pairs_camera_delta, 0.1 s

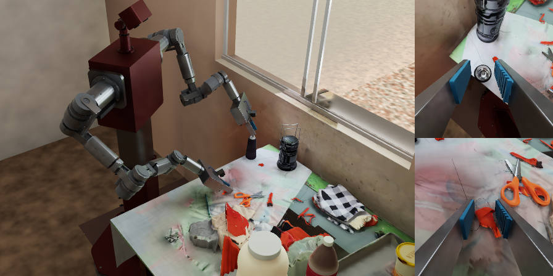R 89 215 1993, 70 48 54, 32 47 -83, 30. L 210 -36 2116, 48 79 39, -23 54 -81, 33. Camera 1324, 0 -83 -56

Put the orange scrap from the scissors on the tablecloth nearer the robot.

R: position x=+0 y=+1 z=+1 rotation rx=+0.5 ry=+0.0 rz=-0.2 grip=+13 | L: position x=+0 y=+0 z=+0 grip=-1
